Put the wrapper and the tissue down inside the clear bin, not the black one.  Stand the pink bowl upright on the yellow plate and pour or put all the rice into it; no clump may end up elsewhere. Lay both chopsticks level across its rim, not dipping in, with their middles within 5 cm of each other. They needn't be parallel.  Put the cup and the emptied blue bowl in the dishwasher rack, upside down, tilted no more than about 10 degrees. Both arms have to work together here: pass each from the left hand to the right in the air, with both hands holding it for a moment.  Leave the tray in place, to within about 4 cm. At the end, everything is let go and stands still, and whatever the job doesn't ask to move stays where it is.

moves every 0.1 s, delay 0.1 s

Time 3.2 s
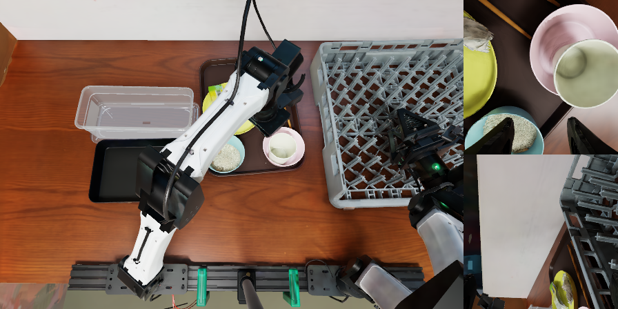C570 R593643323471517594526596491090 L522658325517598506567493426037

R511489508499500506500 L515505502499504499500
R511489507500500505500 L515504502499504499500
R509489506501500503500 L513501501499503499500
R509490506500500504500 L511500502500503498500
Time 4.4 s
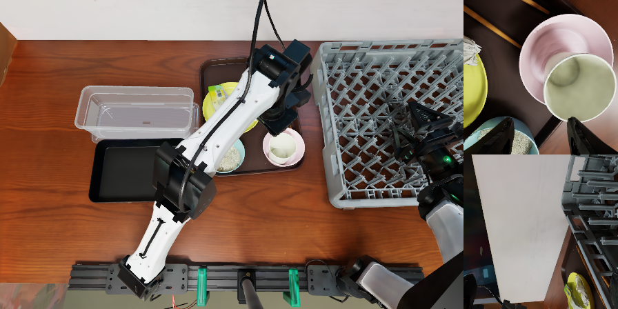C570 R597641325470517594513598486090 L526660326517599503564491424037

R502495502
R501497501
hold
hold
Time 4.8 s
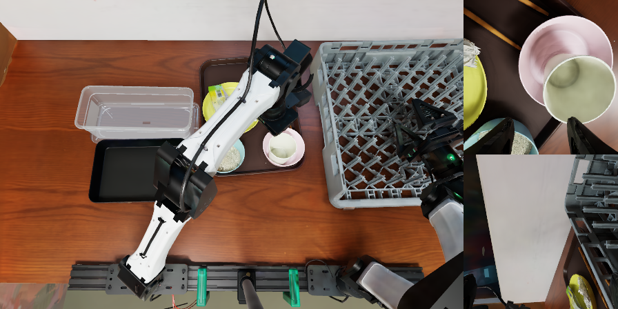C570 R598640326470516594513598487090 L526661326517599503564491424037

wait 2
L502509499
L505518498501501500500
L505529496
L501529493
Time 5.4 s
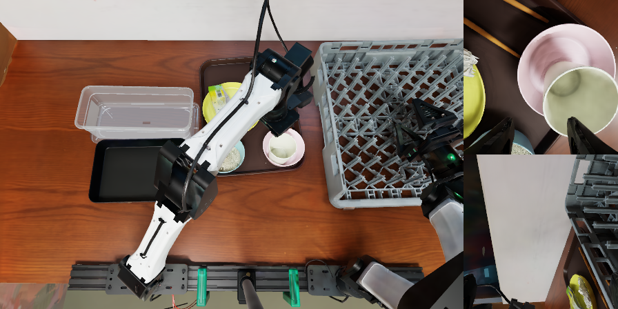C570 R598640326470516594513598487090 L528665327518598503563491423037

L498516494
L496510496
L496506498
L496505498
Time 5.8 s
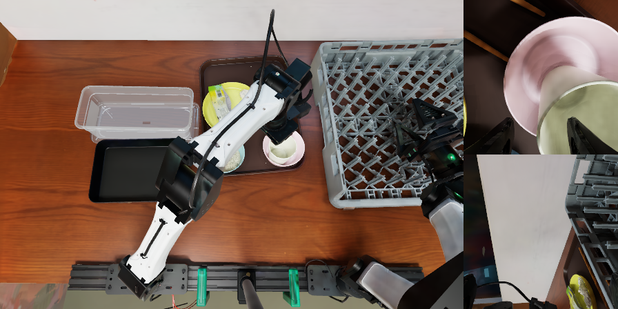C570 R598640326470516594513598487090 L529675326516599501563491423037

L496501498
L496498498
L497498498
L497498498
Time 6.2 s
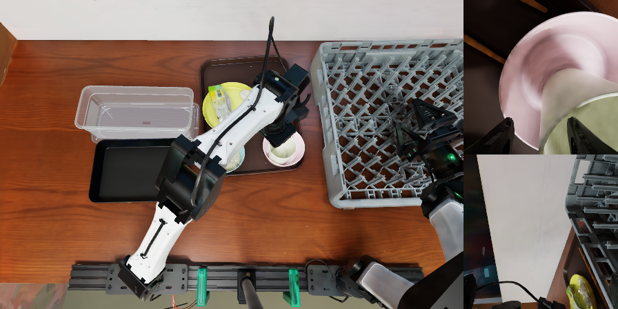C570 R598640326470516594513598487090 L529679325516599501563491423037

L497498498
L497497498
L497495499
L496493499
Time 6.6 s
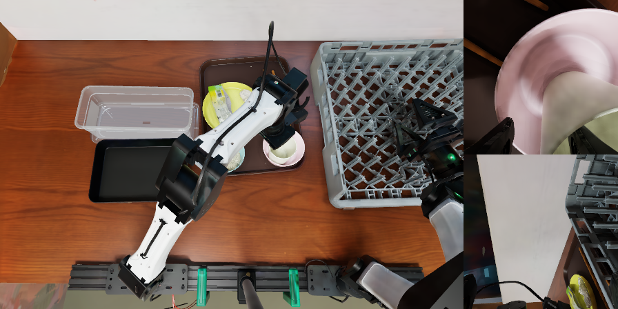C570 R598640326470516594513598487090 L529681325516599501563491423037

L497491499
L496491499
L497490499
L497490499
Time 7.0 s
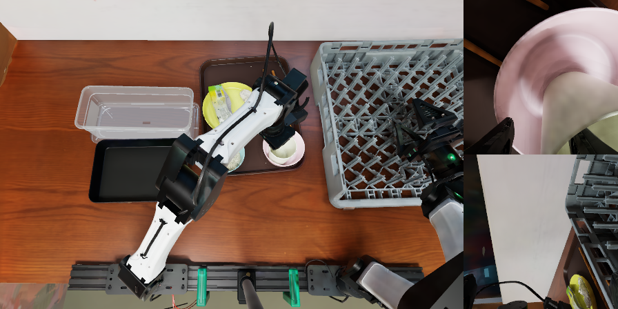C570 R598640326470516594513598487090 L529682325516599501563491423037

L498490500
L499490501
L499494501
L498499501
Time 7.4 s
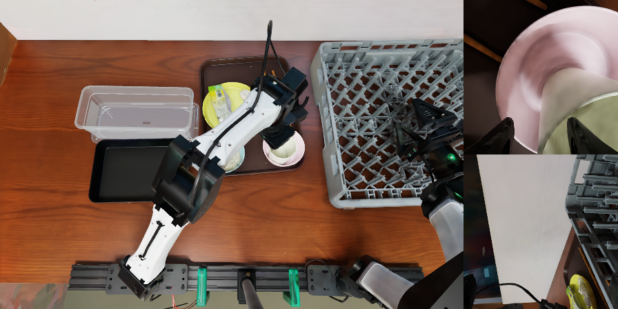C570 R598640326470516594513598487090 L529679325517598502563491423037

L498502500
L499502500
hold
hold
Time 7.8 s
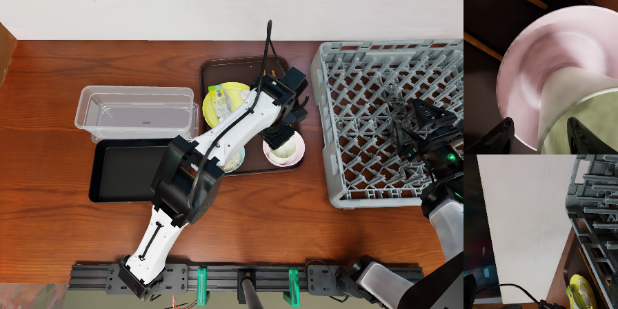C570 R598640326470516594513598487090 L528679325517598503563491423037

L500501500500501500463
L500501500500501500463
L500500500500501500487
L500500500499501500495
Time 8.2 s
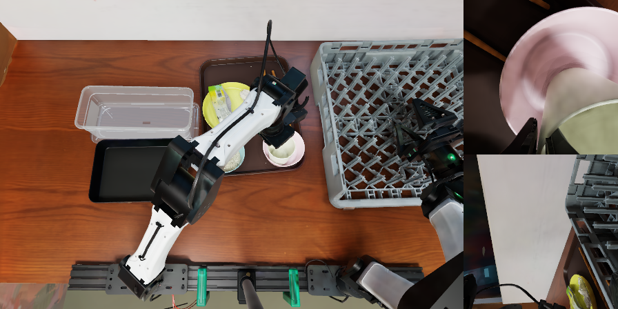C570 R598640326470516594513598487090 L528679325517599503563492423006

L500500500499501500495
L500500500500501500495
L502494502
L503487503
L505477506
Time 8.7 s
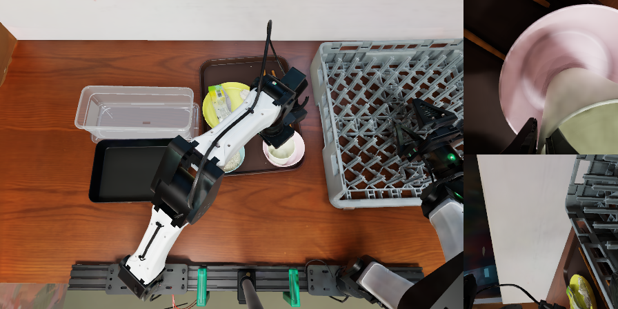C570 R598640326470516594513598487090 L528678324516599502563492423006

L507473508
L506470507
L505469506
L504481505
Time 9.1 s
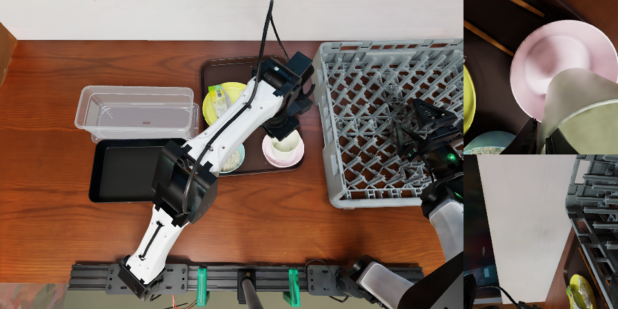C570 R598640326470516594513598487090 L528665325517599503563492423006

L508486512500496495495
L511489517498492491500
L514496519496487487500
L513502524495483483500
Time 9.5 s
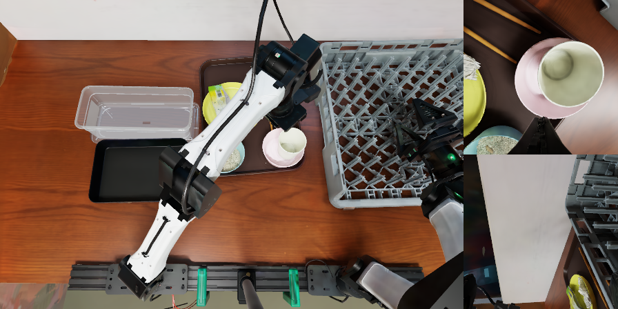C570 R598640326470516594513598487090 L532655327523597507564490424000

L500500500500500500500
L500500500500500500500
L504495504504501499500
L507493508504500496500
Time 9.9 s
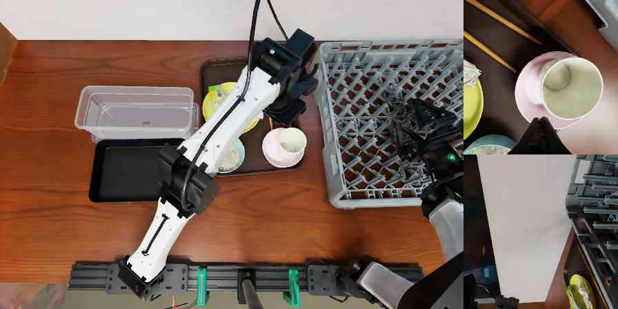C570 R598640326470516594513598487090 L533656331528596508568486428000

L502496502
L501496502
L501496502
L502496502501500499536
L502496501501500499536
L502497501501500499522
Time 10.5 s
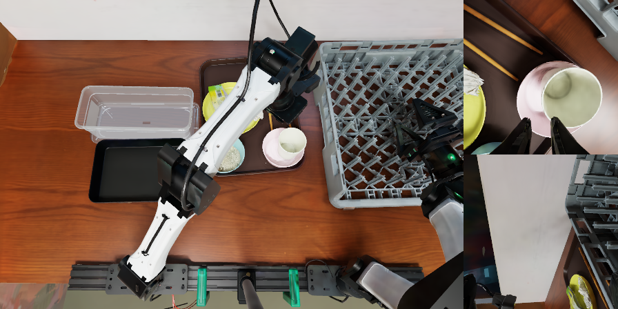C570 R598640326470516594513598487090 L534655332530595510568486428024

L500501500
hold
hold
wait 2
L502510498499502503500
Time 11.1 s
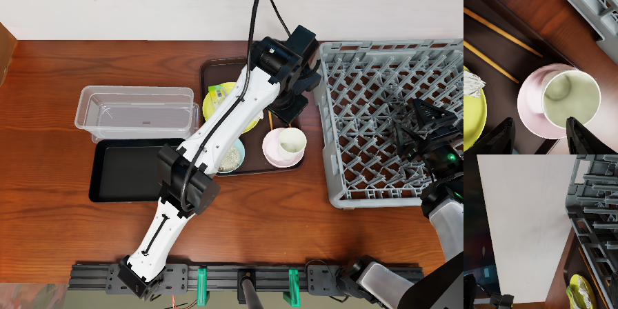C570 R598640326470516594513598487090 L534654332530595511568486428036

L503520497498504506500
L505530496497506508500
L508541496497508510500
L507548496496508511500
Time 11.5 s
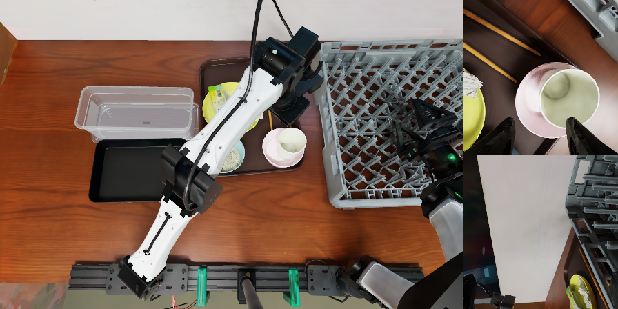C570 R598640326470516594513598487090 L535656331528596509566487426036

L505546497497507511500
L503533500499505508500
L500528501500503506500
L499526501500502504500
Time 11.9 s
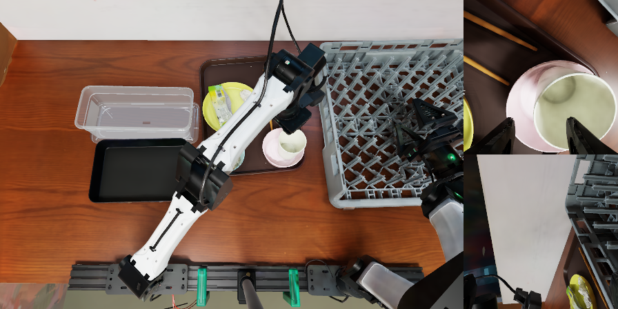C570 R598640326470516594513598487090 L537666330522598504563490423036

L497528498499502505500
L496516497499502504500
L498506498
L500504499
